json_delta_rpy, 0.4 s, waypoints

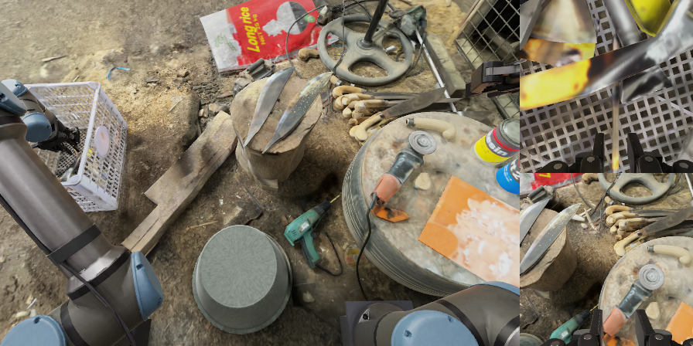R 370 -391 643, 48 0 -88, -2 -100 0, 31. L 618 660 43, -7 -2 -100, -52 85 2, 23. Camera 62 -33 982, 44 -1 -90, -1 -100 1

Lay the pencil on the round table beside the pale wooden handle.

{"right": {"grip": 0.37}, "left": {"position": {"x": 3.6, "y": 1.9, "z": -7.7}, "rotation": {"roll": 0.5, "pitch": 0.9, "yaw": -0.6}, "grip": 0.25}}
